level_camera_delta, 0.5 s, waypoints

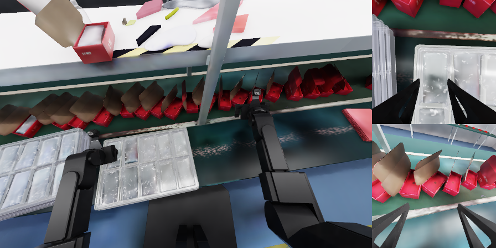R 312 503 394, 13 51 85, 98 -18 -5, 99. L -346 553 163, -11 90 42, 97 1 23, 57. Base. Camera 639, 0 87 50, 100 0 0

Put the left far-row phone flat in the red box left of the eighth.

L500503499499500500501 B500500500
